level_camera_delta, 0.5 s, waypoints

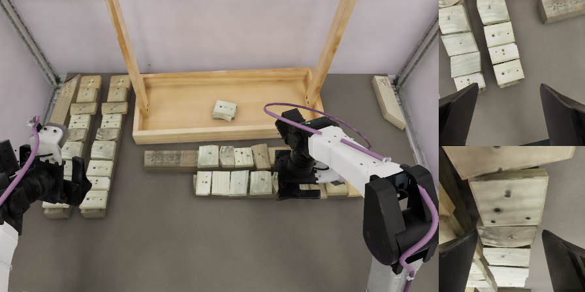R 157 822 367, 5 100 1, -2 1 -100, 80. L -334 678 312, 18 69 70, 97 0 -25, 80. Camera 875, -1 86 51, 100 1 0

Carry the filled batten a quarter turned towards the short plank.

R499508499500501500501 L500500499500500500501
